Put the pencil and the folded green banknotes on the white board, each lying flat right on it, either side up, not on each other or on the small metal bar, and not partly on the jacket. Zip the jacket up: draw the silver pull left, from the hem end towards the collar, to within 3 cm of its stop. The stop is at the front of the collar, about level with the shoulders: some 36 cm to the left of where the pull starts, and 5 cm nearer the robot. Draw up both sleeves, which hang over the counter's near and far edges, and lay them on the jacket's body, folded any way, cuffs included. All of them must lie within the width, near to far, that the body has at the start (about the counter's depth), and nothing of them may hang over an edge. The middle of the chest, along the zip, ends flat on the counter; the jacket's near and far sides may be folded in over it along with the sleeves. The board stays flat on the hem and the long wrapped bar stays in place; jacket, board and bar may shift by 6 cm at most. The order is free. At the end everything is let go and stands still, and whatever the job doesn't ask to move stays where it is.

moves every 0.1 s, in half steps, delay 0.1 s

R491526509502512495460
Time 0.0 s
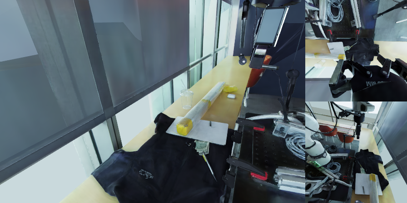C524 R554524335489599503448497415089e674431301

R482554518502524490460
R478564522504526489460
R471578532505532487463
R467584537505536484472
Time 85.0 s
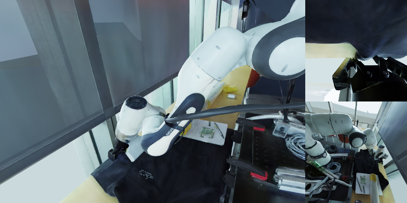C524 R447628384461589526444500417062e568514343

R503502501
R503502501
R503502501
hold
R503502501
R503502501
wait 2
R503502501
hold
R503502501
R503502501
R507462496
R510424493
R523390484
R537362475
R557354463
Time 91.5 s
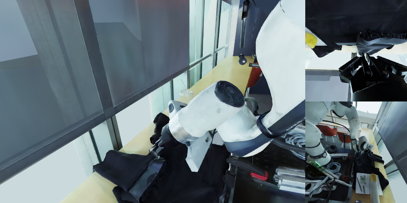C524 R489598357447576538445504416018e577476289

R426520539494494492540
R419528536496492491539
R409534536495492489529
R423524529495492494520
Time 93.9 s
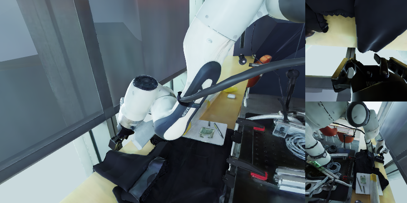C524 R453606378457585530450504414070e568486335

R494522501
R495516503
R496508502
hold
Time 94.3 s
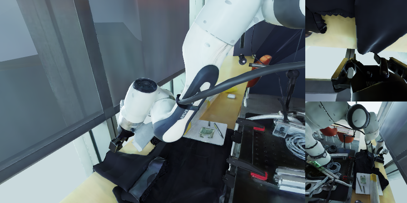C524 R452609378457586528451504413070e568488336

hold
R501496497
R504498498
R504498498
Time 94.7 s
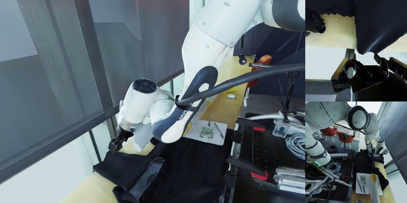C524 R452609378457586528451503413070e568489337

R504498498
R504498498
R504498498
R504498498
R504498498
R504498498
R504498498
R504498498
R504498498
R504498500
R504498500
R505498502
R504498503
R503496501
R501496502
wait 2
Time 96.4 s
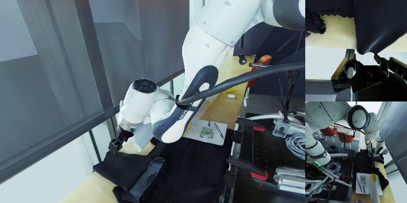C524 R452609378457586528451503413070e568489336

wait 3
R490530507
R482554513
R480556514
R470568517
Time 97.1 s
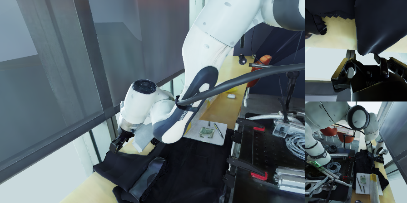C524 R453611378458586528450504414070e567490336

R465568520
R461566521
R463556520
R464550518
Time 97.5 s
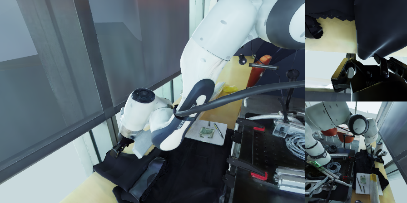C524 R452618379459587529450505414070e566497337

R467542514
R470538512
R474530511
R476530510
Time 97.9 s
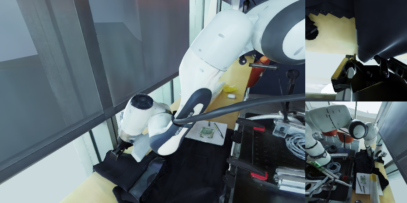C524 R450623381459586529450506414070e566504338

R478530509
R479532508
R479534506
R480528505
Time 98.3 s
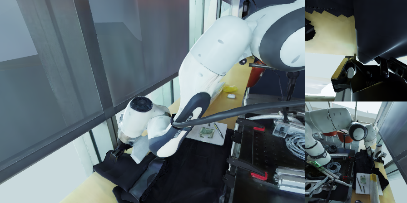C524 R449625381459586530450506413070e566507338

R481522507
R483518506
R486514507
R486514507
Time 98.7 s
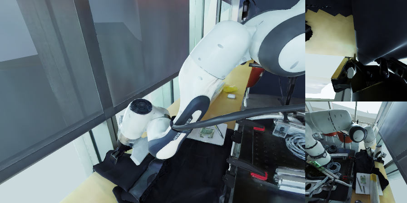C524 R449626381458586530450506413070e566509339

R487514506
R485512505
R485504505
R483496502
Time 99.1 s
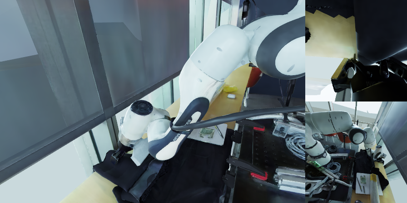C524 R449629382458586528450504413070e567511340

R487492500
R492492497
R498494496
R504498498
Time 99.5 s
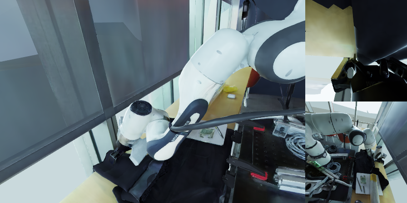C524 R446628382456586528451503413070e567514341

R505500497
R505500497
R505500497
R505500497
R505500497
R505500497
R505500497
R504498498
R503496501
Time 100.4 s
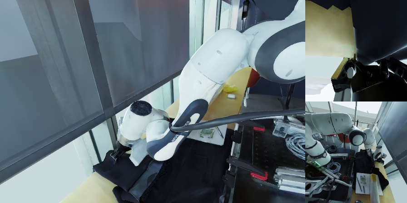C524 R447629382457586528451503413070e567514340

R501496502
R502494504
R502494504
R502496504500500500460
R502496504500500500460
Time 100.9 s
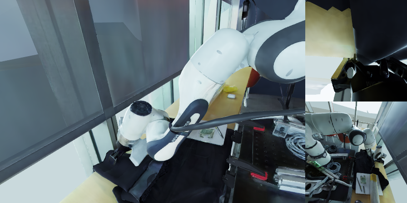C524 R447628382457586528451503413068e567513340

R501498502500500500460
R501500502500500500460
R501500502500500500460
R497500495500500500463
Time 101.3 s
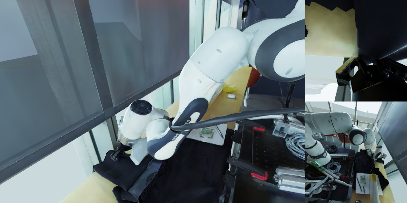C524 R447628383457586528450504413034e567513340

R497500495500500500470
R497500495500500500470
R497500495500500500470
R497500495
R497500495
R497500495
R497500495
R497500495
R497500495
R497500495
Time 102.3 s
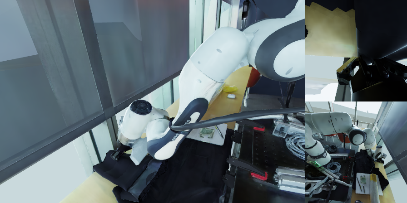C524 R447628383457586528450504413030e567513340

R497500495
R497500495
R496500497
R496500497
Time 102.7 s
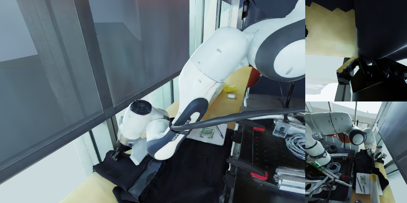C524 R447628382457586528450504413030e567513340

R496500497
R496500497
R496500497
hold
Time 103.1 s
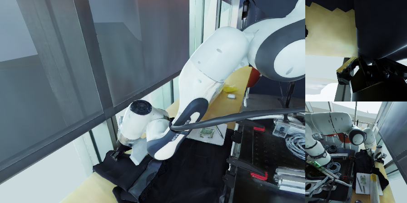C524 R447628382457586528450504413030e567513340

hold
hold
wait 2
R505462497
R513426498
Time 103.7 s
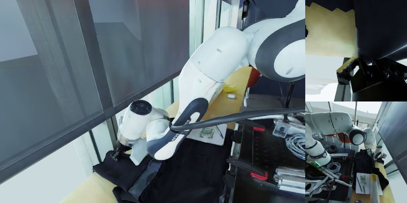C524 R447628382457586528451504413030e567511340

R530394488
R545376478
R570376465502500504490
R590386456502502504490
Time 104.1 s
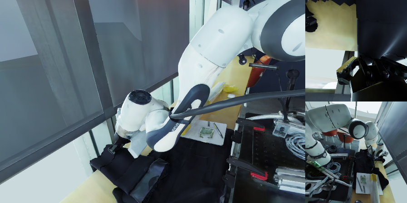C524 R448616381456585529451504413030e567500337

R604408448502502508490
R609426446502502508490
R599444451502502508490
R599458451504502509490
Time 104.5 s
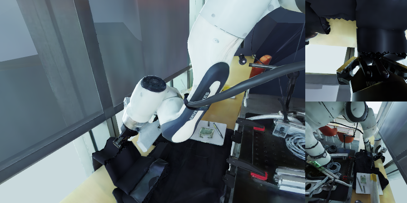C524 R458603374453583531451505413030e568482326

R596464455506502513490
R582472464506502513490
R581484464507502514490
R573492468508502516490
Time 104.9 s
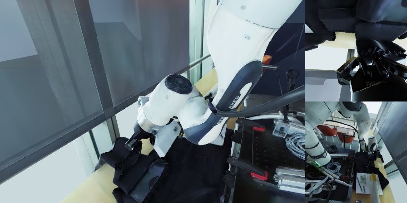C524 R469599366449579534451506413030e571476310

R557496480507502514490
R537516493501502506490
R518530505496502497490
R510540511492502493490
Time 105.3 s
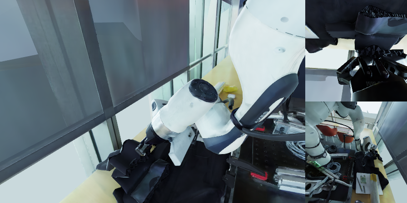C524 R478598360446576536450506413030e573476298

R507536514492500493490
R504538516491502491490
R500536518491502491490
R496532520491502491490
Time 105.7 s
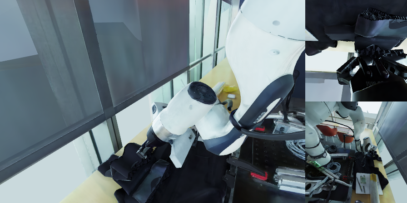C524 R478602360448578534451505413030e572477301

R496530520490502489490
R495526521492502488490
R495522521493502490490
R493516521494502492490
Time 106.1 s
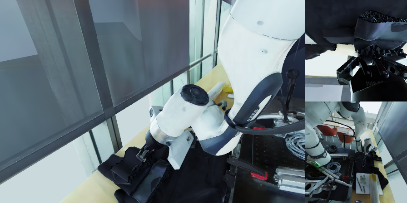C524 R478607360452582532451505413030e571477306

R495510521495502494490
R495504521
R495498521
R493496521
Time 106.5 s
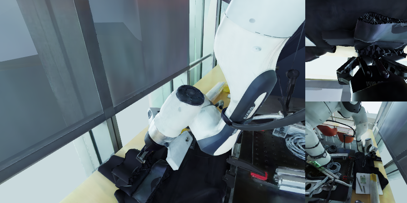C524 R478609360454584530451504413030e570477309

R495496521
R495496521
R496498520
R501500515
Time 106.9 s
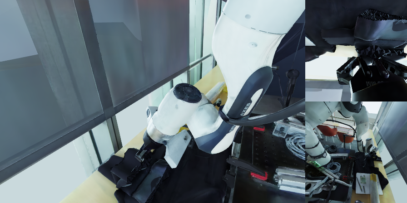C524 R477608361454584529450503413030e570476312

R508504512
R508508507
R510508506
R509508504
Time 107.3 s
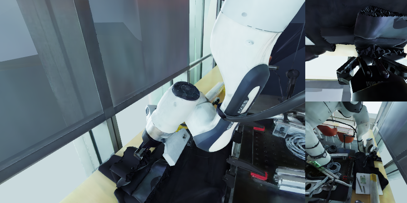C524 R476607362454584529450503413030e570475313

R509506504502500499523
R510506506502500499523
R507506505502500499523
R505504502502498499514
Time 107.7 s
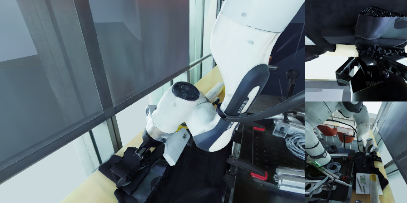C524 R477608363455584529450503414043e570475313

R503504496
R499502494
R499502494
R499502494
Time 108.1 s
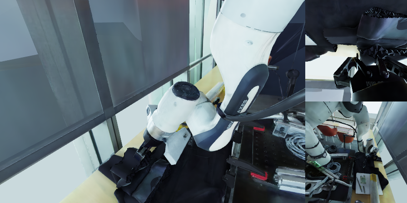C524 R478608364455584530450504413053e570475314

R499500494
R497500495
R496498497
R495498498
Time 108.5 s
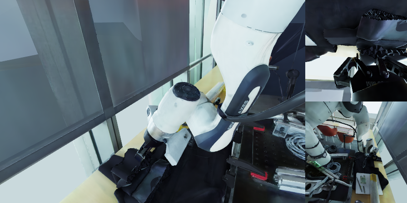C524 R478608363456585530451504413053e570475313

R499460494
R501422488497500499500
R476428501495500494500
R454446512491500487500
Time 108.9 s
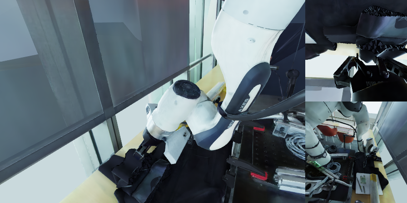C524 R477605363454584530451504413053e571474314

R437470522489500483500
R437482527489500487500
R434490528491500491500
R440498523492498493500
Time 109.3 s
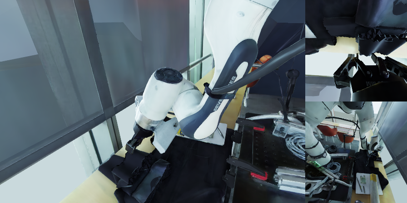C524 R471601366460588527451505413053e573470324

R443504515492498493500
R445508511493500495500
R450508512493500495500
R454508512494500496500
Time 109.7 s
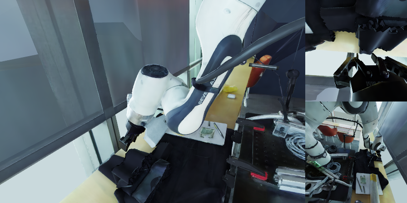C524 R465600368463590525452505412053e572472331

R458506510494500496500
R462504510494502496500
R464504509494502496500
R464504509494502496500
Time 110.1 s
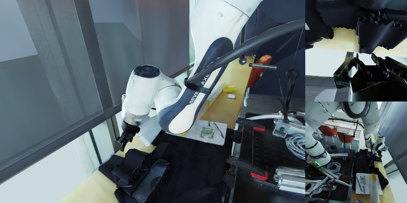C524 R461601370465590524453505412053e572475334

R470502506495502498500
R476502505493504499500
R481500503493504499500
R485500501493504499500
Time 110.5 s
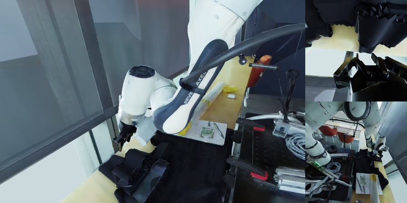C524 R459602371465591524453505412053e571477335

R487498500495502498500
R487498500
R489498501
R492498502
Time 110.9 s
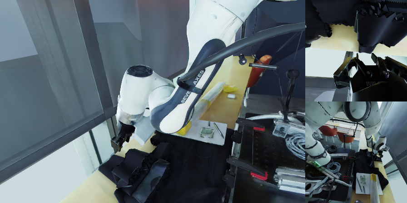C524 R458602370466591523453504412053e571478336

R496500502
hold
hold
hold
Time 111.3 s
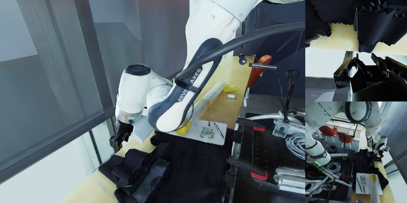C524 R457602371466592522452503412053e571478337

hold
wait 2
R484520508
R465542520498500496500
R453556526
